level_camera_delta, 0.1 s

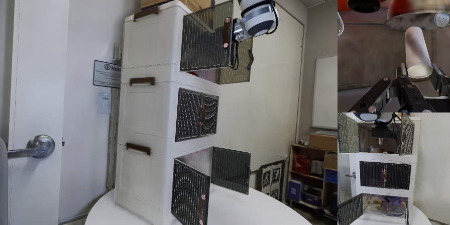R 85 -281 845, -90 29 33, -36 -4 -93, 36. Camera 440, 0 2 100, 100 -6 0

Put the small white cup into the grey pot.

R541509471499502488464
